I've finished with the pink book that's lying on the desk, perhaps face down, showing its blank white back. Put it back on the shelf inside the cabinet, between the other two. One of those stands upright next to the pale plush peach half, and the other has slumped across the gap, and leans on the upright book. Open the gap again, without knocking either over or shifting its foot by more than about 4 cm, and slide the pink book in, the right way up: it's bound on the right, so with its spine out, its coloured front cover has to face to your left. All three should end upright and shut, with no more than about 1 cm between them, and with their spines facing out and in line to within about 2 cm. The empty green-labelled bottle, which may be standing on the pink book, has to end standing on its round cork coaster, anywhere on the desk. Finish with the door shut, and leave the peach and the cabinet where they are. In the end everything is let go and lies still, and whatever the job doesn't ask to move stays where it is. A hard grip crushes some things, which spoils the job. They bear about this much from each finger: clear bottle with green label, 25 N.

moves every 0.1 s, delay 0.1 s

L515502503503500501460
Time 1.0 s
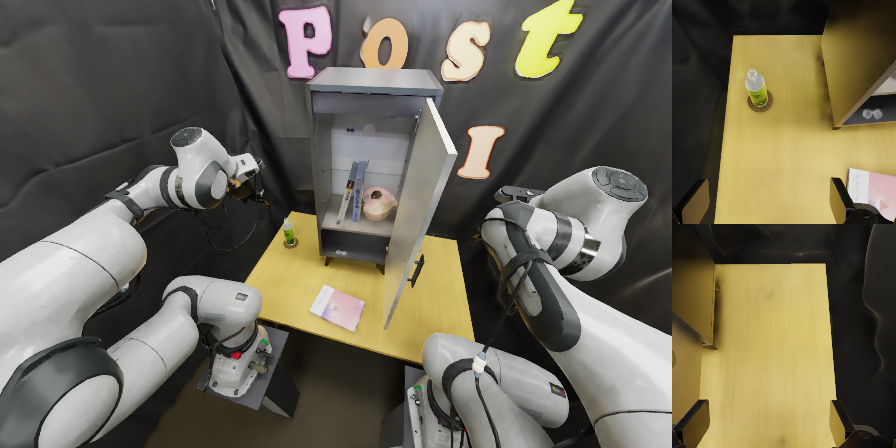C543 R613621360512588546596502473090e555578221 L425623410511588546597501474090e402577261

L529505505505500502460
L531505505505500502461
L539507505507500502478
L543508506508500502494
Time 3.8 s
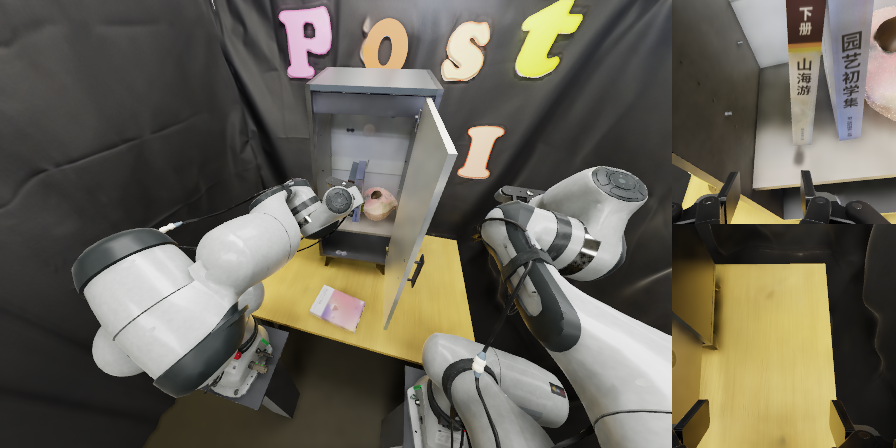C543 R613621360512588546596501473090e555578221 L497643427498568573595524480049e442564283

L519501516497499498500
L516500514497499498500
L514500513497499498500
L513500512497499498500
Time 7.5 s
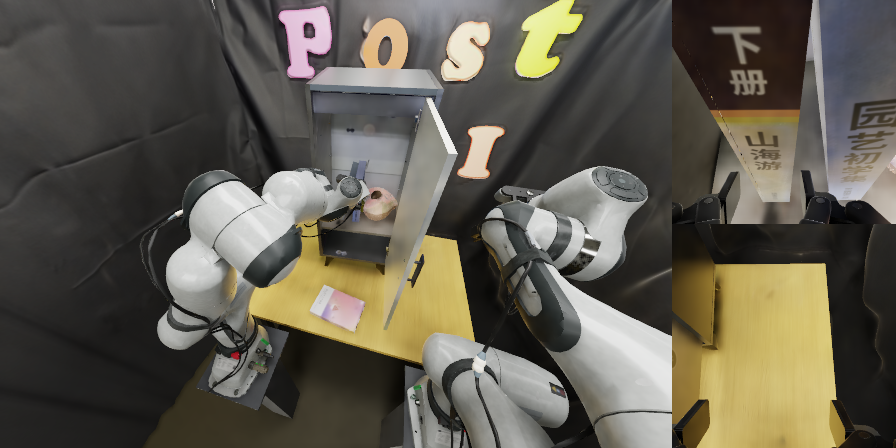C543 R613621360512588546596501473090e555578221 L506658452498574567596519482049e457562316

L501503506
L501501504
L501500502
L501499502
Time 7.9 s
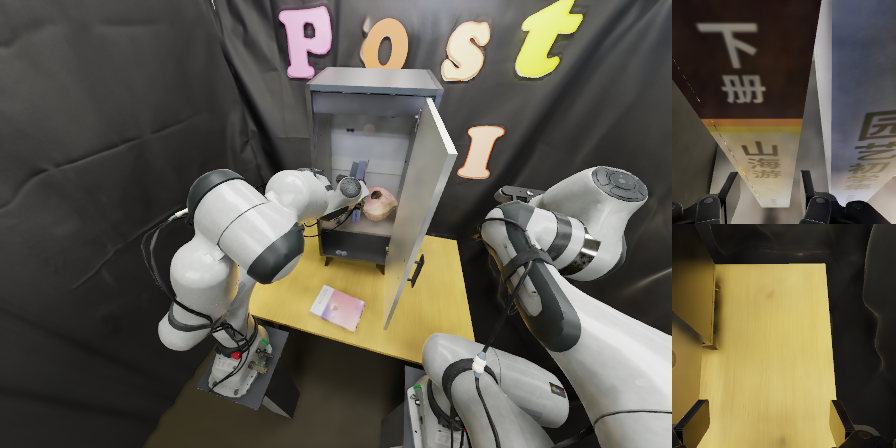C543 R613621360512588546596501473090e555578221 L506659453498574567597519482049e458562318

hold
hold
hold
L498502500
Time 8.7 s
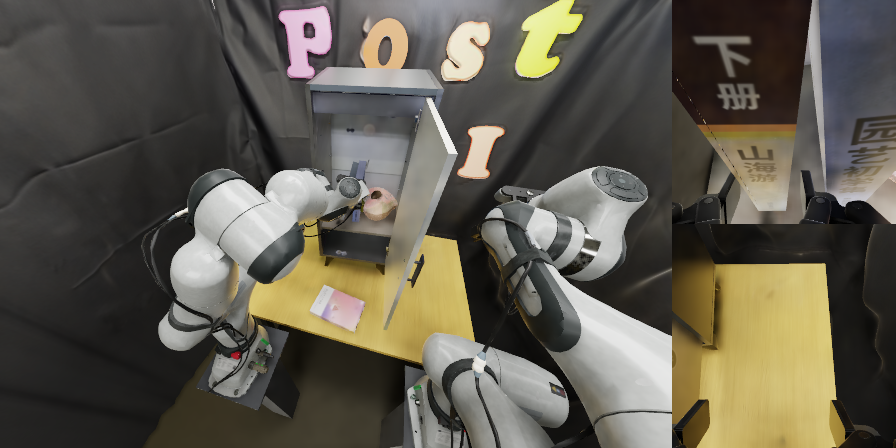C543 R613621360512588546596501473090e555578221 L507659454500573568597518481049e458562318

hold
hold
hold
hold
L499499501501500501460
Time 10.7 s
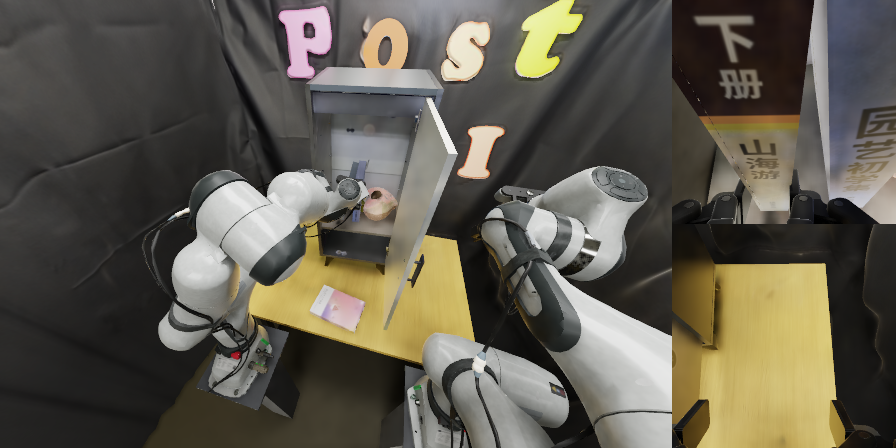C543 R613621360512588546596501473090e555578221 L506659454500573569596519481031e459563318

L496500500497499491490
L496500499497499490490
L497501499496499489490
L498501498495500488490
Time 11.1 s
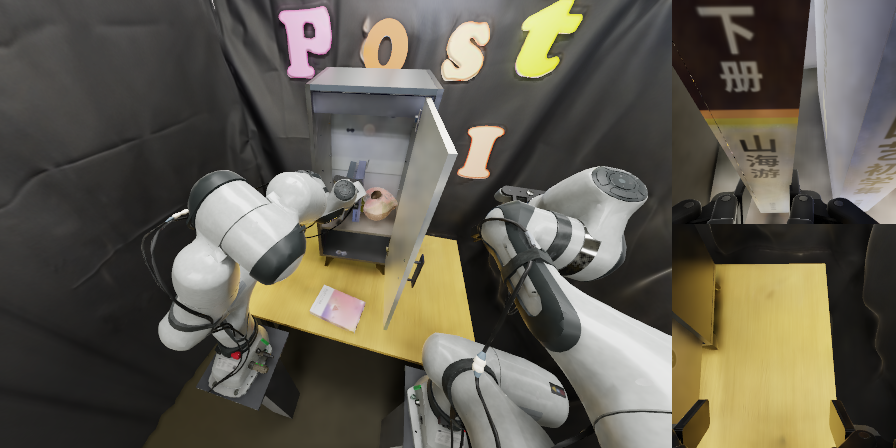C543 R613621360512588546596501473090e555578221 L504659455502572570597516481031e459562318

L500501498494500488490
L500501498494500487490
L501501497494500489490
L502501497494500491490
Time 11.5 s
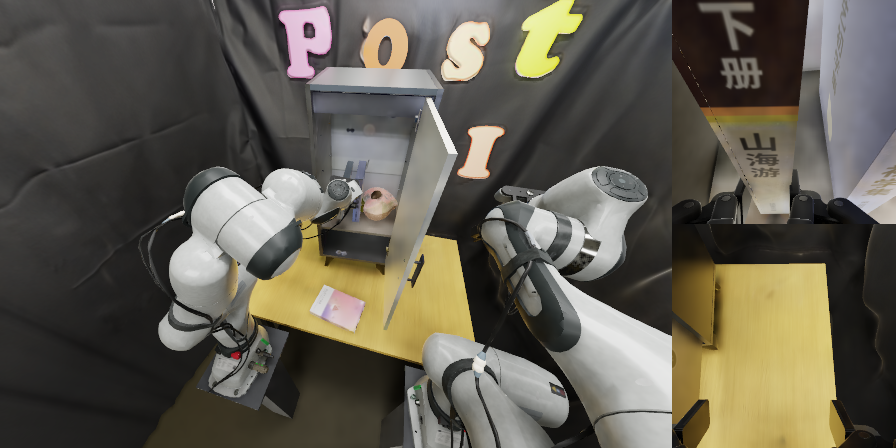C543 R613621360512588546596501473090e555578221 L503659455506572569598510481031e457561319

L503501497495500493490
L504501497495500494490
L504501496495501494490
L504501496495501494490
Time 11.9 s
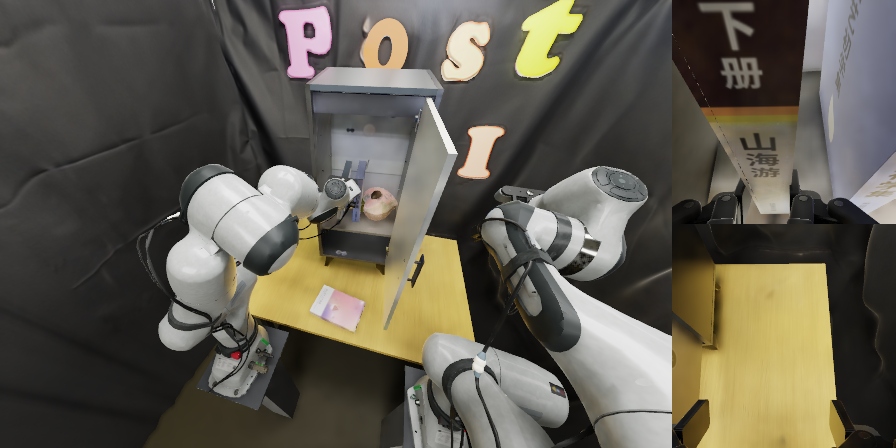C543 R613621360512588546596501473090e555578221 L503659455507572569598508481031e455560321

L504501496496501494490
L505502496496501495490
L505502496497501496490
L506501496498501498490
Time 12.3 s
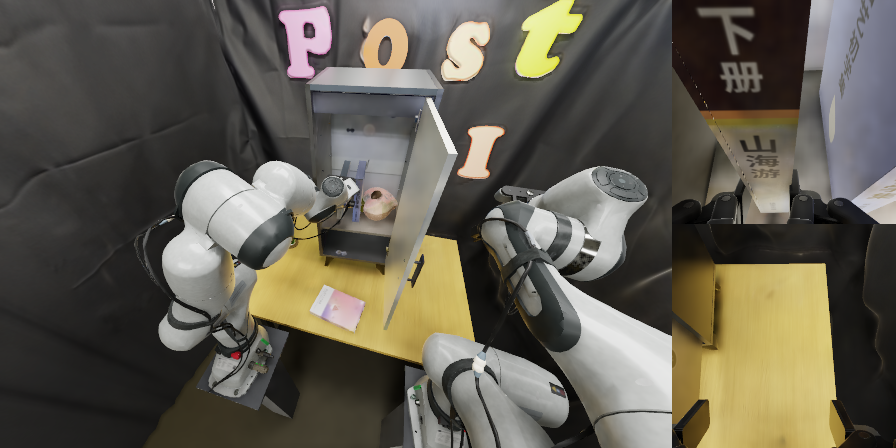C543 R613621360512588546596501473090e555578221 L502659455510573567598504482031e453559322

L507501496
L507501497
L506500498
L504499500
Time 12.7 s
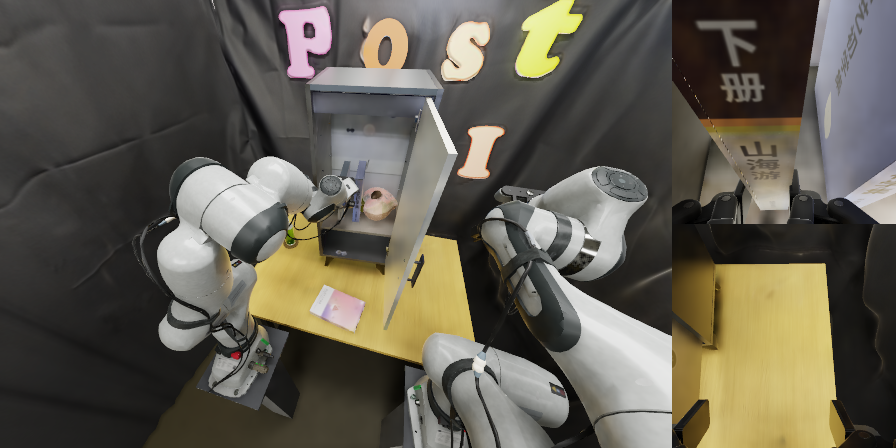C543 R613621360512588546596501473090e555578221 L503660454512575565598501481031e450558324

L503499500
L502499500
hold
hold
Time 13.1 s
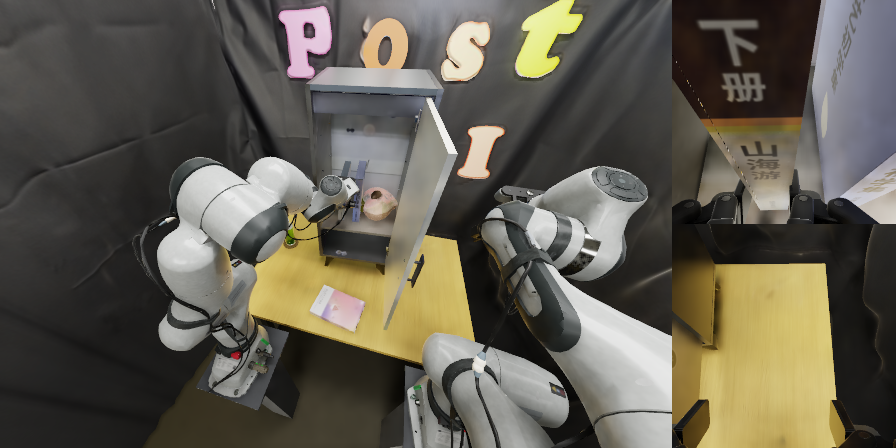C543 R613621360512588546596501473090e555578221 L504659454512575565598501480031e450558324

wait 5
L498500502
L496500502
L496499502
L496500502
L496500502501499501529
L496500502501499501529
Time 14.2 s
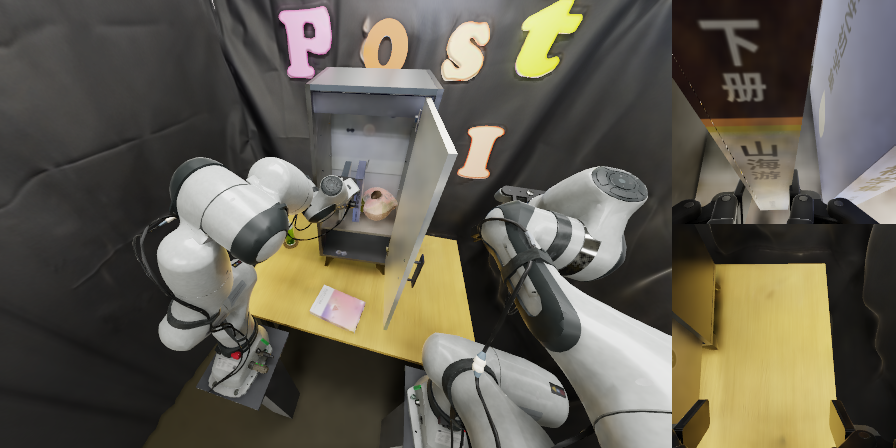C543 R613621360512588546596501473090e555578221 L504660454512575565598501480031e450558324

L496500502501499501529
L495500503501499501521
L493500503501499501508
L493500504
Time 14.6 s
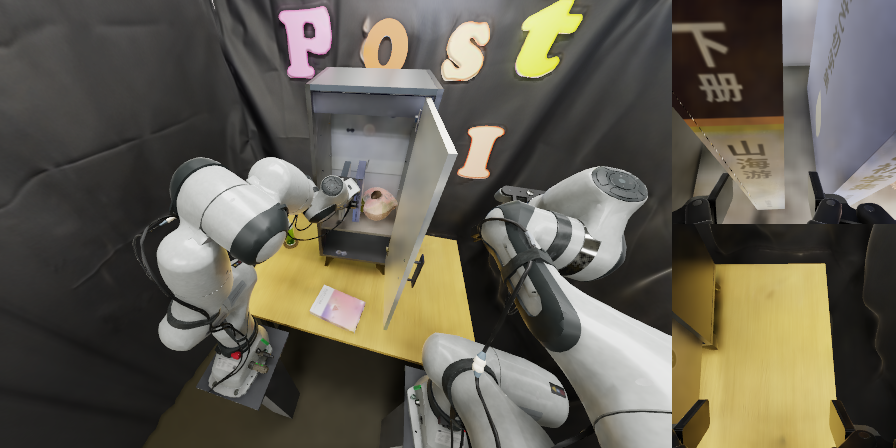C543 R613621360512588546596501473090e555578221 L505659454513575565598501480060e450558324

L493500503
L495501502
L497501501
L498502500
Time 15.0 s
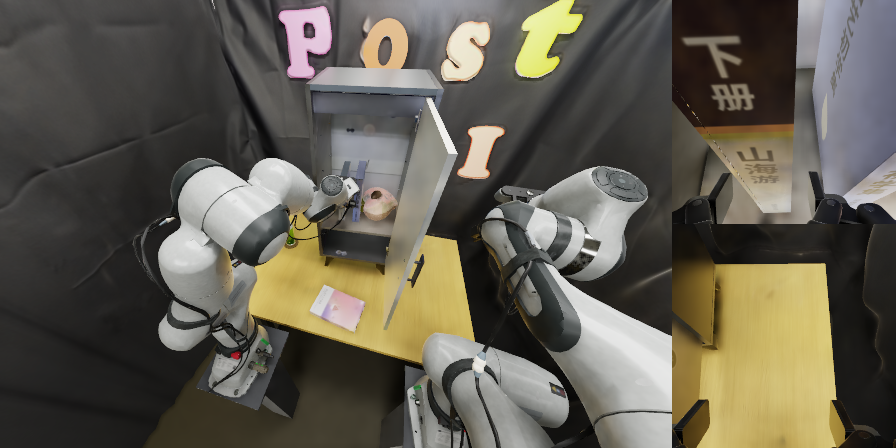C543 R613621360512588546596501473090e555578221 L503659454512574566598502480060e451558323

L499502500
L499502499
L499502499
hold
L498494491
L497486484
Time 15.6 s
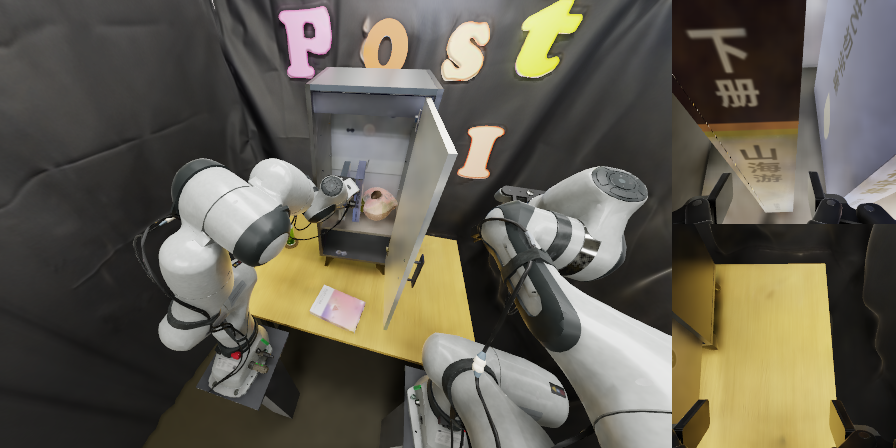C543 R613621360512588546596501473090e555578221 L503659454511574566598503481060e451558322

L497480474
L498480465
L498486456
L497491450497500502500
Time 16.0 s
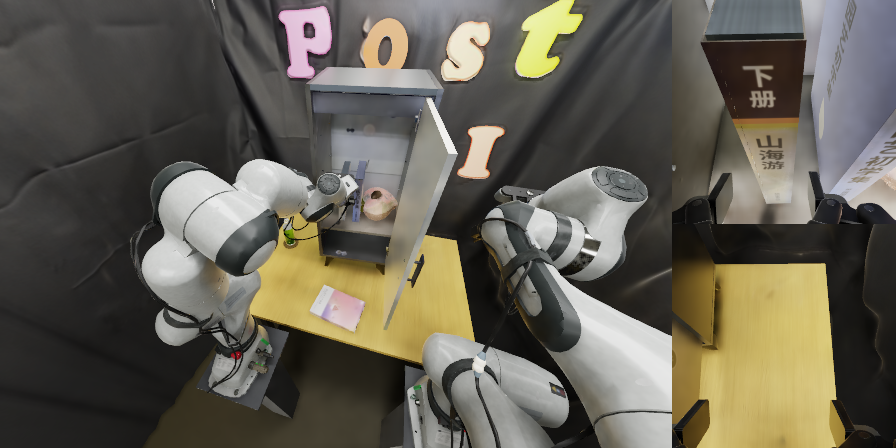C543 R613621360512588546596501473090e555578221 L502653451513573568598501481060e447557317

L494498460498500503500
L492506457496502504500
L490512454493504504500
L489517461492505505500
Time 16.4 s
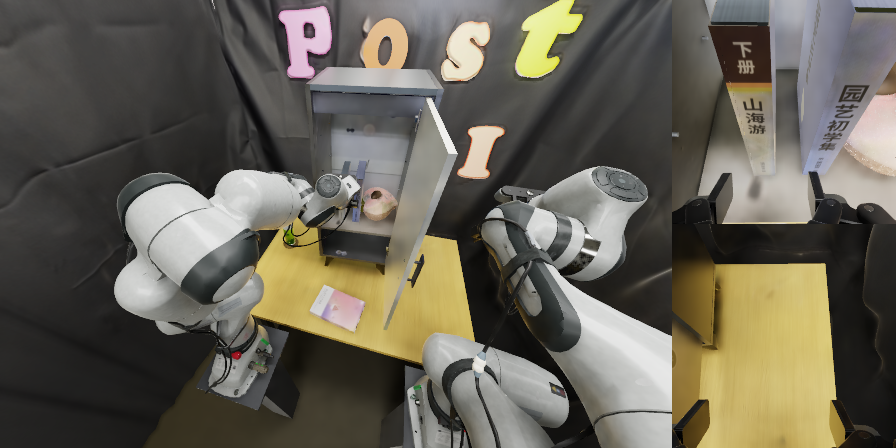C543 R613621360512588546596501473090e555578221 L504647439515572567598497481060e441556305

L491529461487509504500
L493540462483512503500
L494553461479515502530
L498565459476517501530
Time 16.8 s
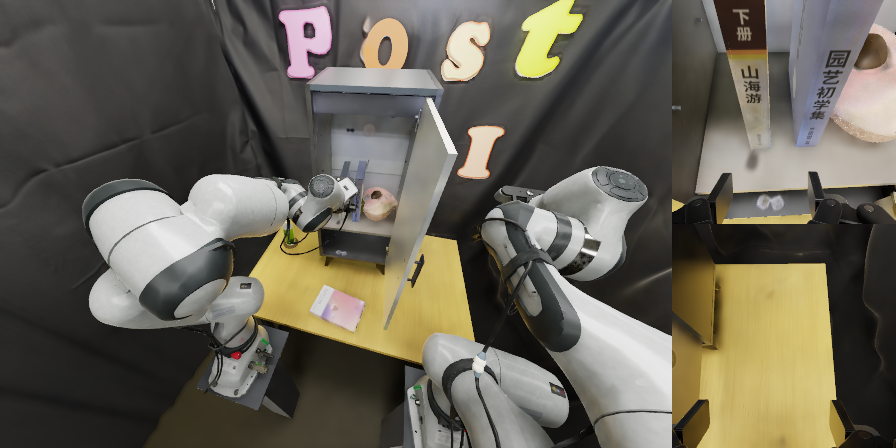C543 R613621360512588546596501473090e555578221 L503647430519576562597495476061e433554301

L501567464478515501528
L502574465478514502515
L503576465480513503500
L503565471484511503500
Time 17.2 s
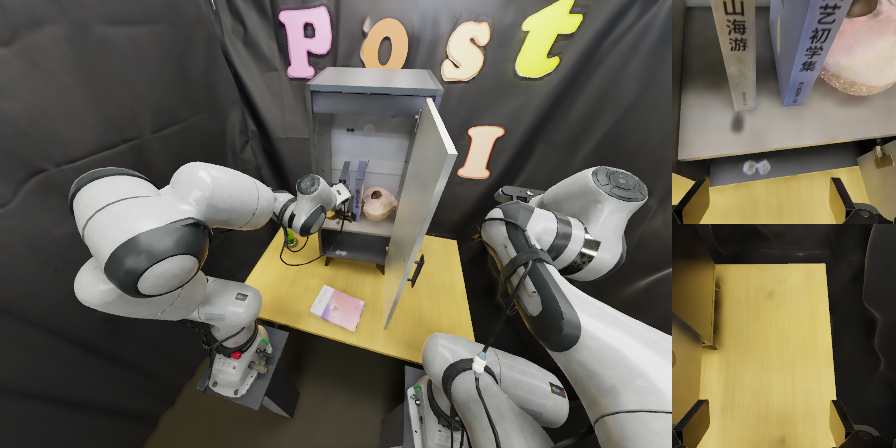C543 R613621360512588546596501473090e555578221 L502656422528583548594487467089e424552307

L502566470485512503500
L501568469485511503500
L499574466485511504500
L499565471488510505500
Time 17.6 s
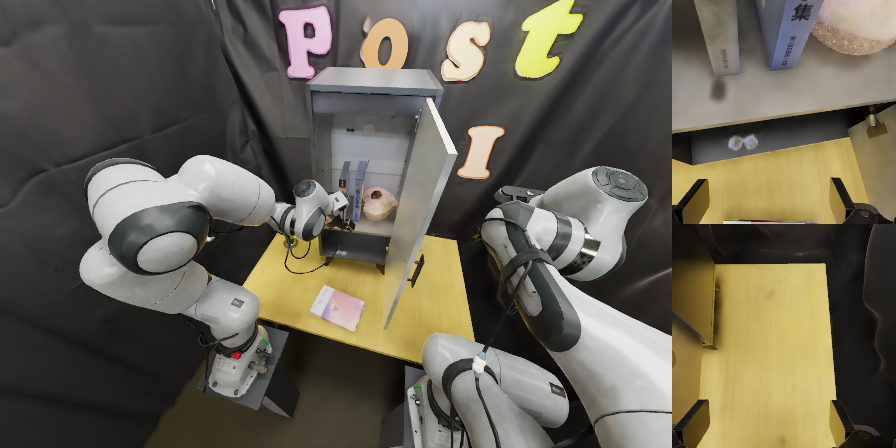C543 R613621360512588546596501473090e555578221 L503664418532586539591482463089e423551314

L499567471488510505500
L499556476490508505500
L498562474490508506500
L498568472490508506500
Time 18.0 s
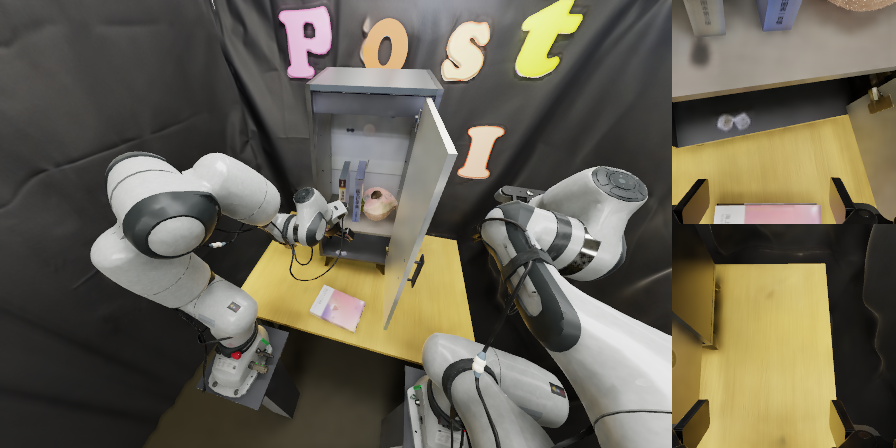C543 R613621360512588546596501473090e555578221 L503675413534589531590479461089e424551321

L497576469489508507500
L497567472490508507500
L497556477492507507500
L497557477492507507500
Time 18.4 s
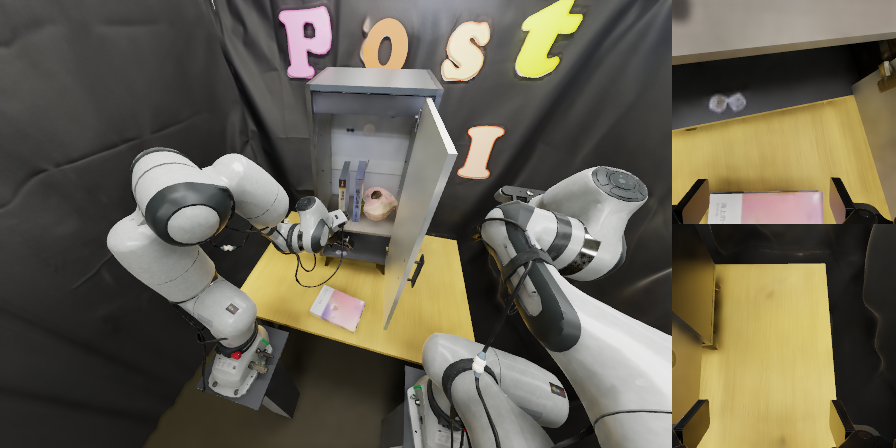C543 R613621360512588546596501473090e555578221 L503685409533591526589479460089e428552328

L499563475491507508500
L500572471490507509500
L501566474490507508500
L502570474490507510500
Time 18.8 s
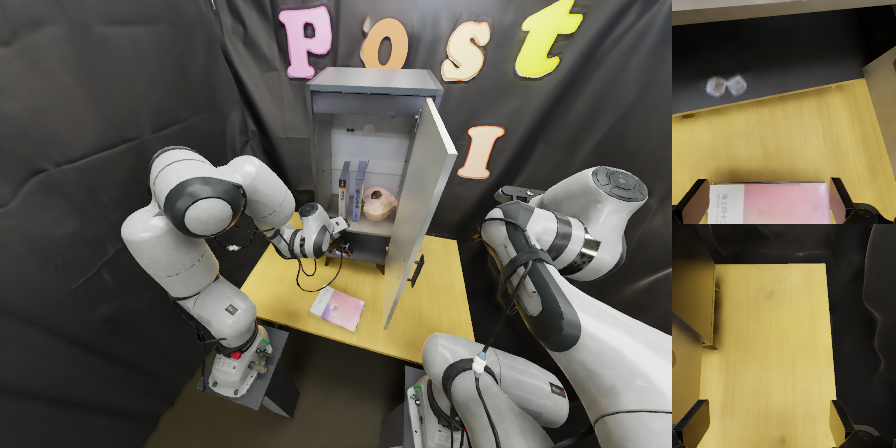C543 R613621360512588546596501473090e555578221 L502692407531592523589480460089e431553333

L502572475490507511500
L502576473489506513500
L500566475491505511500
L499555478492505509500
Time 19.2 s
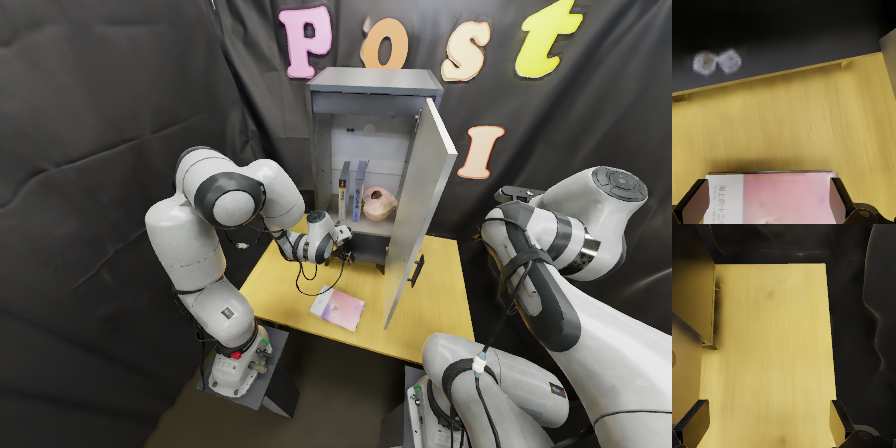C543 R613621360512588546596501473090e555578221 L503703404526595518590483459089e438556341

L498558478492505511500
L496562477491505514500
L496566475491505515500
L495567474491505515500
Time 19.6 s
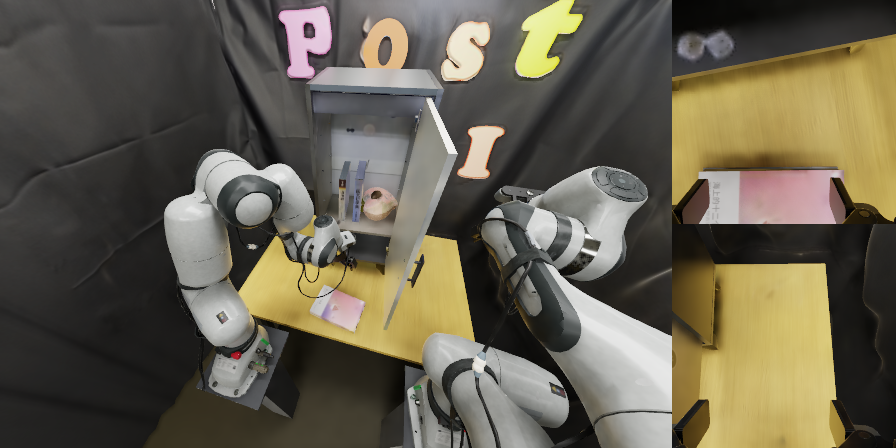C543 R613621360512588546596501473090e555578221 L505713402521597514591486460089e445560345

L493559477492505513500
L490555479492505513500
L487550480492505513500
L486547480492505513500
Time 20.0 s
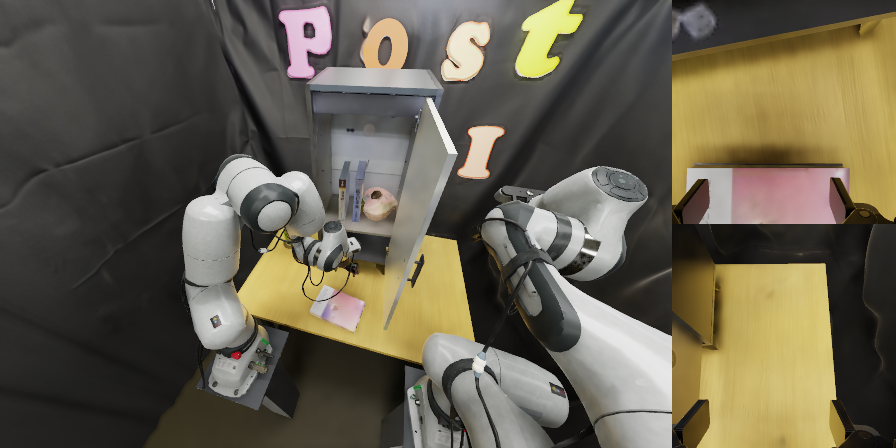C543 R613621360512588546596501473090e555578221 L508720400516598512591489460089e453564347

L486545480492505513500
L485544480493505513500
L484544481493505512500
L483544481494505512500
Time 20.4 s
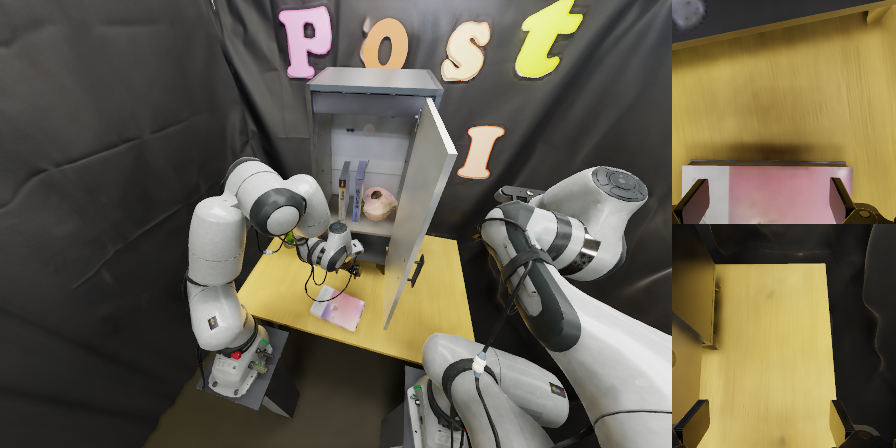C543 R613621360512588546596501473090e555578221 L509724399512599508592492461089e457567348

L482544481494506512500
L482541482494506512500
L481538482494505511500
L481535483494505510500
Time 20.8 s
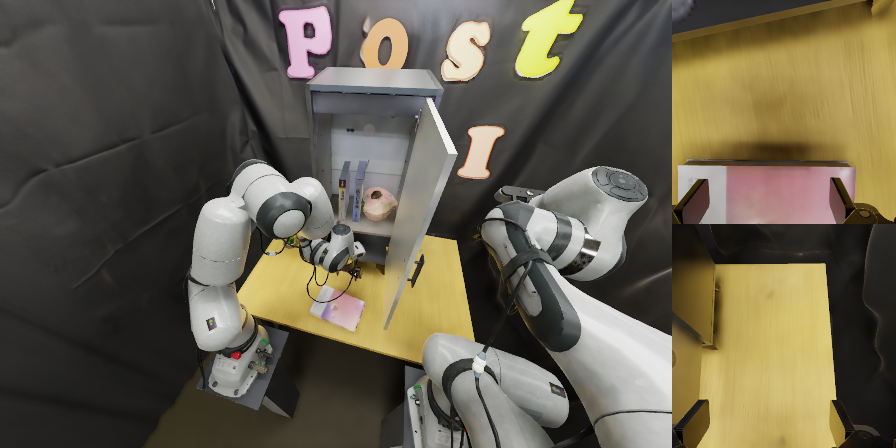C543 R613621360512588546596501473090e555578221 L510727398509599507592494460089e459569348

L479534483495505510500
L479533483495505509500
L478533483495505509500
L481531485496504508500
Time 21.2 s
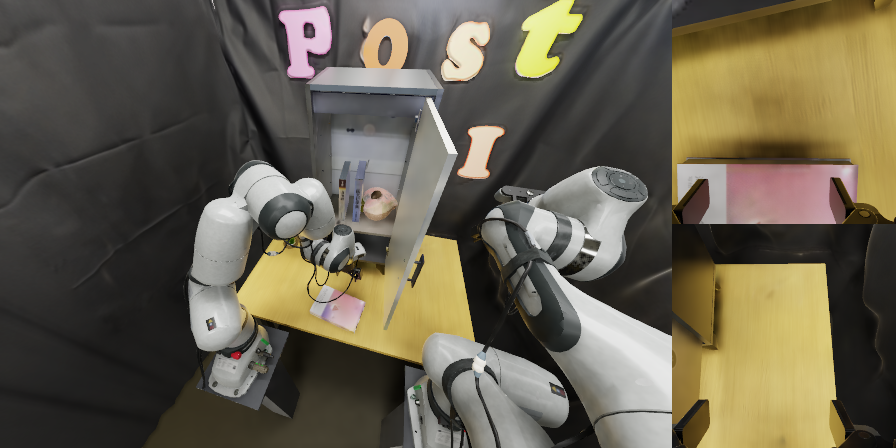C543 R613621360512588546596501473090e555578221 L509729397507600506591496459089e461570348

L486525489497503506500
L491517494498501504500
L496508497
hold
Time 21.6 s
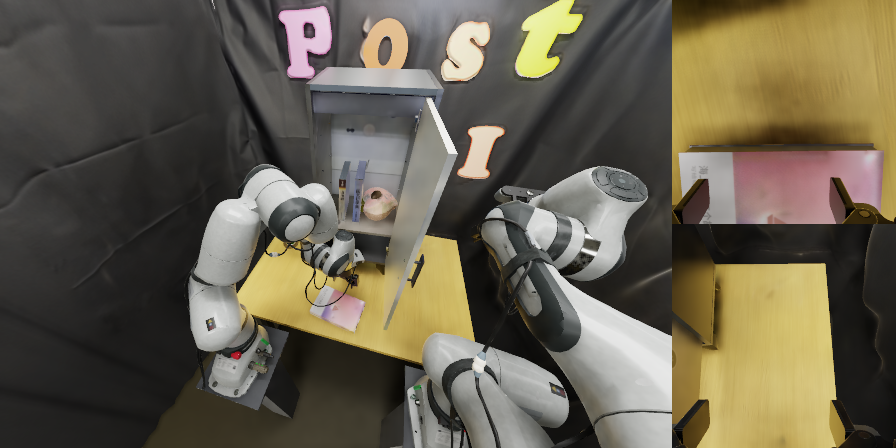C543 R613621360512588546596501473090e555578221 L505735394502600503590500457089e464573350

L500496500
L500495500
L500495499
L499495498
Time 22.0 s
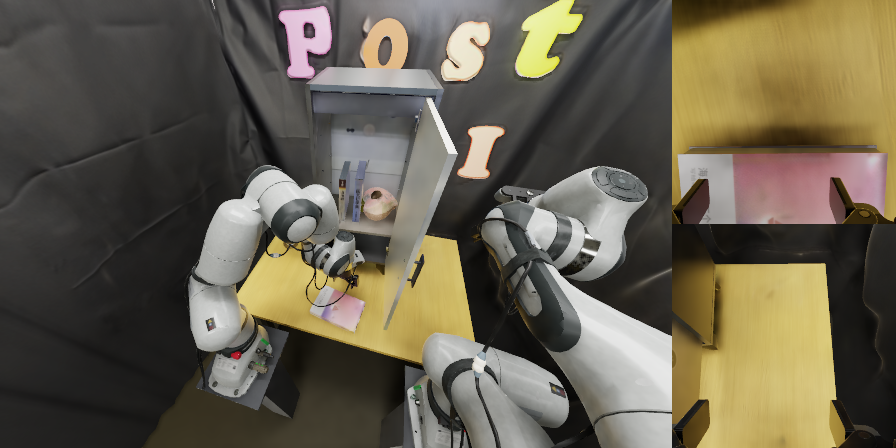C543 R613621360512588546596501473090e555578221 L505737395501600502590500457089e465574350

L499495498
L499495498
L499495498
L499496498
L499497498
L498498498
L497499498
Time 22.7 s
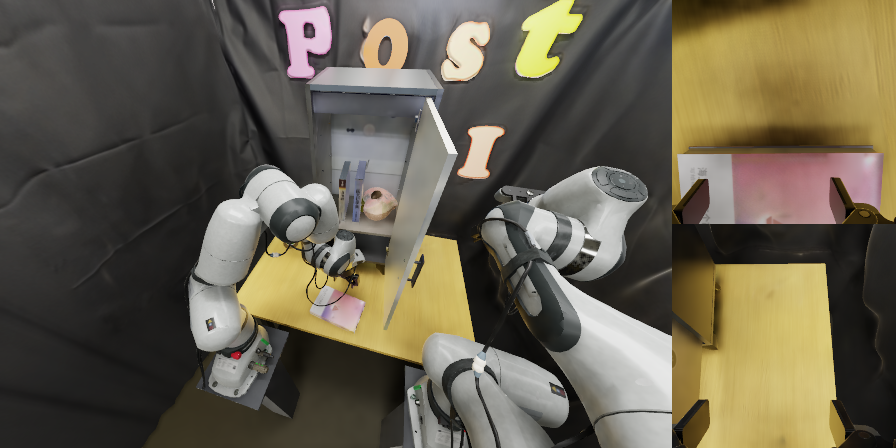C543 R613621360512588546596501473090e555578221 L506736395501600502590500457089e464573350

L497500498
L498500499
hold
hold
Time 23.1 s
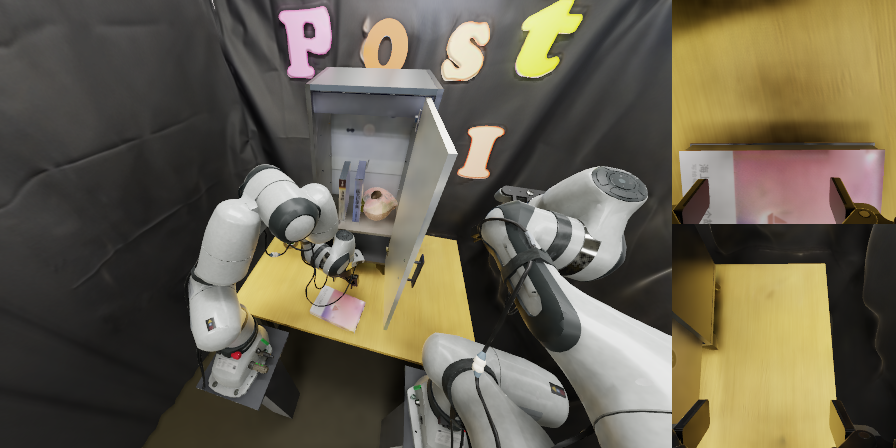C543 R613621360512588546596501473090e555578221 L505736394501600502590500457089e464573350

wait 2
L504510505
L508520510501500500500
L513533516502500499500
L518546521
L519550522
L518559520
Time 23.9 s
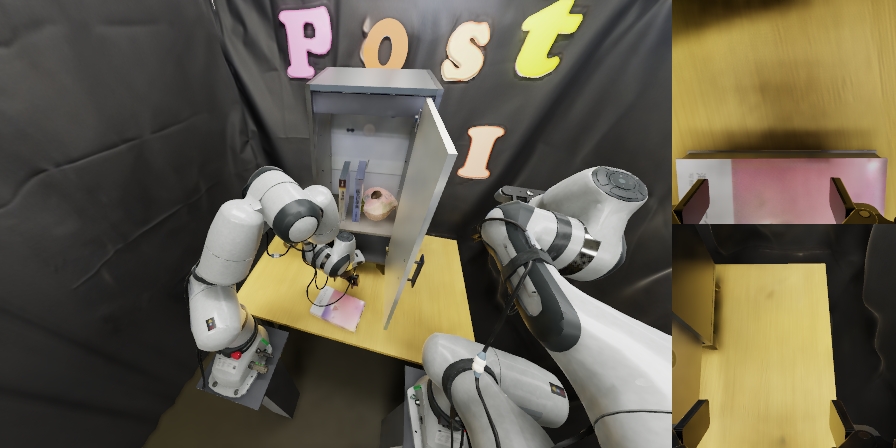C543 R613621360512588546596501473090e555578221 L506739396501600503590500457089e466576351

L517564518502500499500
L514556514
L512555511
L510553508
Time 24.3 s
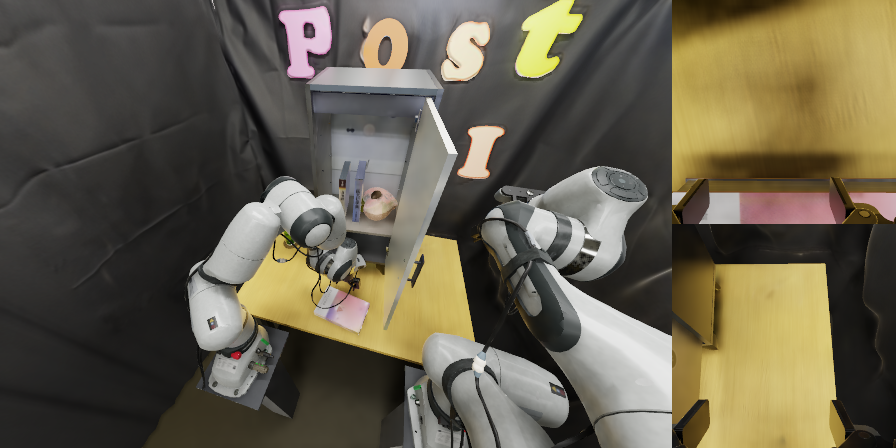C543 R613621360512588546596501473090e555578221 L508749399501600505590501457089e472585356

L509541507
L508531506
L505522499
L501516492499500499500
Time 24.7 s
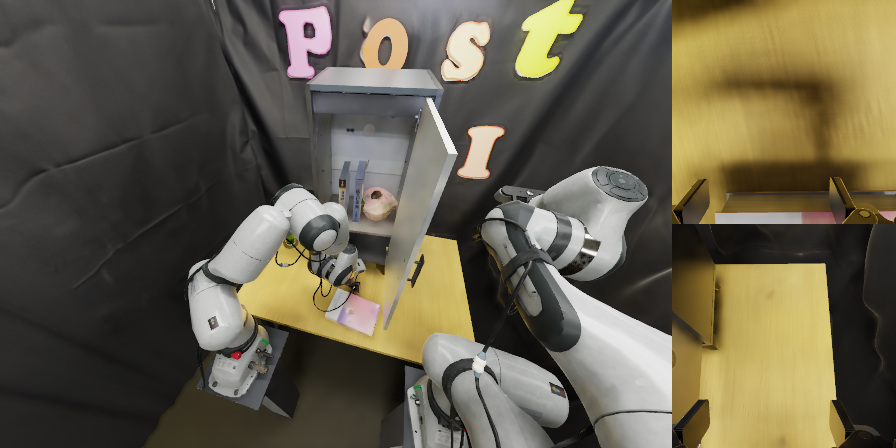C543 R613621360512588546596501473090e555578221 L509758400501600505590502457089e476593360

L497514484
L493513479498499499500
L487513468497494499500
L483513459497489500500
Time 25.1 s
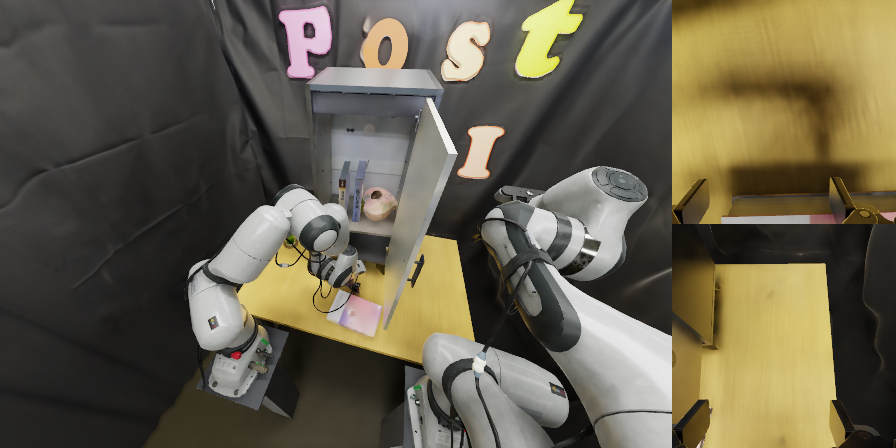C543 R613621360512588546596501473090e555578221 L509759399501600505590501457089e476593360

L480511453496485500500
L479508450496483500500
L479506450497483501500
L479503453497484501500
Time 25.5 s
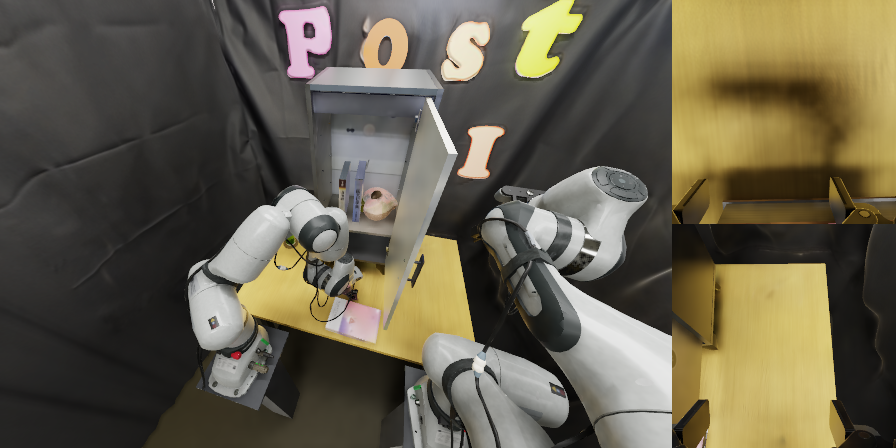C543 R613621360512588546596501473090e555578221 L505762387501600503595500470089e477593359

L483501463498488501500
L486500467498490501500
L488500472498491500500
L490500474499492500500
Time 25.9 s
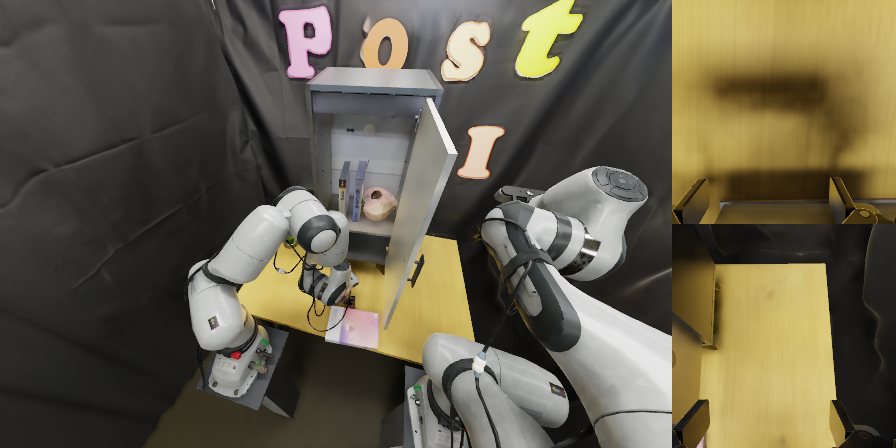C543 R613621360512588546596501473090e555578221 L501762378500600501598500482089e477592357

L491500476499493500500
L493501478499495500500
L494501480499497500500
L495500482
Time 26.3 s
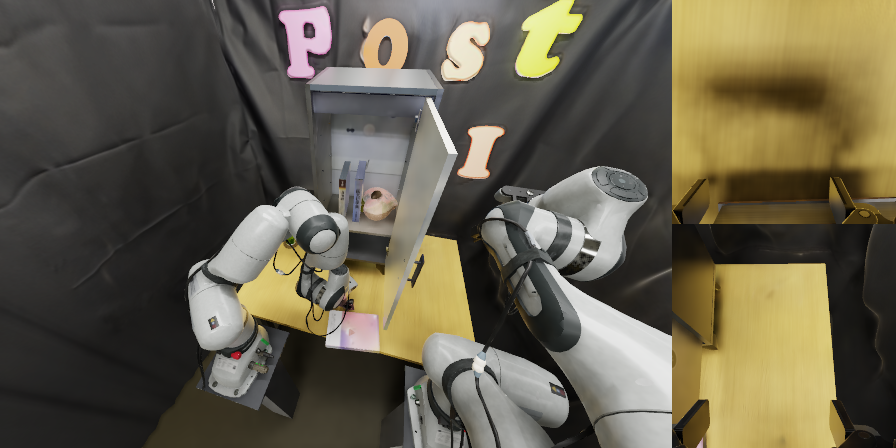C543 R613621360512588546596501473090e555578221 L499762373500600501599500486089e477592357

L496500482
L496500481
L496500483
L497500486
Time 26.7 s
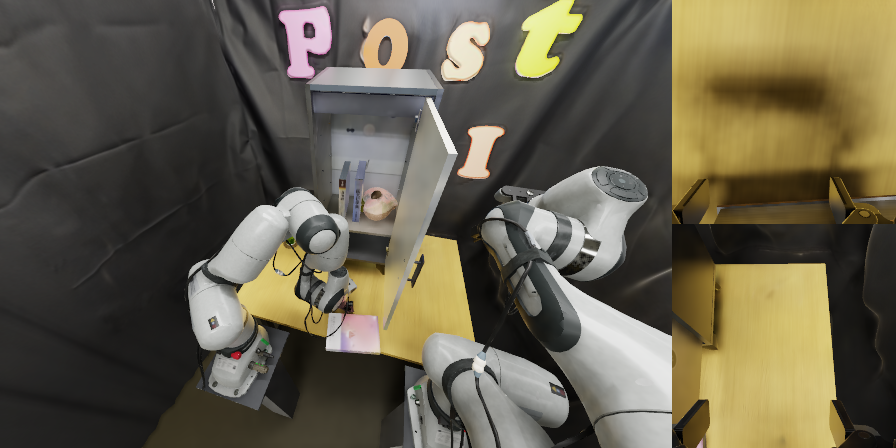C543 R613621360512588546596501473090e555578221 L498762371500600501599500487089e477592356

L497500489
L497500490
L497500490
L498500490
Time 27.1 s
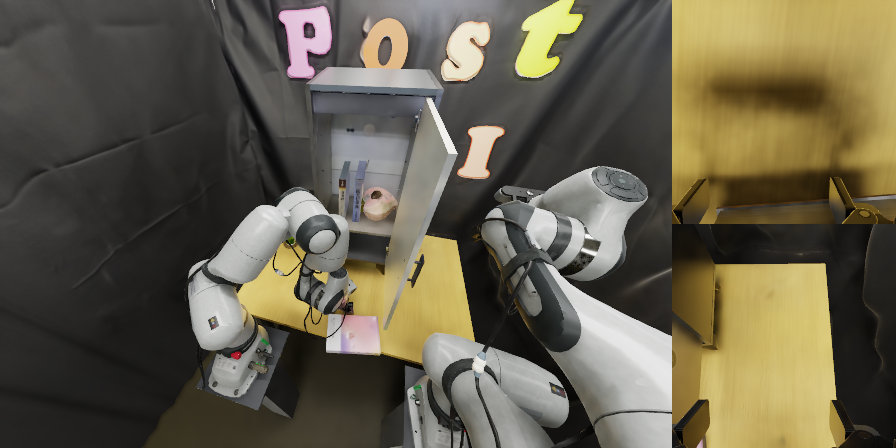C543 R613621360512588546596501473090e555578221 L498762370500600500599500487089e477592356

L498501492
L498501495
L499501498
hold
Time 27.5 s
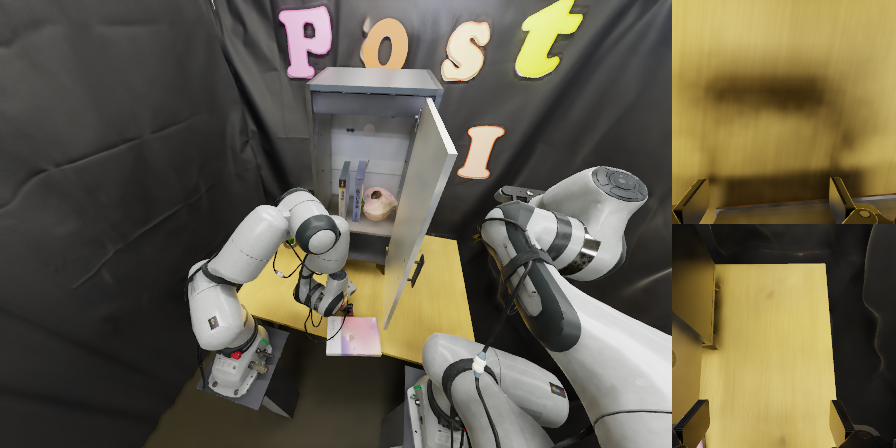C543 R613621360512588546596501473090e555578221 L498762367500600500599500489089e478592356

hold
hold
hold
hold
